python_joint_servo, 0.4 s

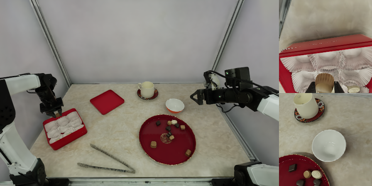R joints 11 63 54 -30 -14 2, 323 -293 237, 69 37 -62, 34 -92 -17, 90. L joints 9 102 76 -61 -2 -22, 328 459 96, 5 4 -100, 51 -86 -1, 23. Camera -166 0 666, 77 0 -64, 0 -100 -1
right.servo_j([0.193, 1.103, 0.945, -0.524, -0.237, 0.037])
right.gripper.move(0.090)
left.servo_j([0.150, 1.772, 1.330, -1.071, -0.028, -0.379])
left.gripper.move(0.023)

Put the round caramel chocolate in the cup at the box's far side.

left.servo_j([0.143, 1.776, 1.351, -1.069, -0.033, -0.385])
left.gripper.move(0.019)
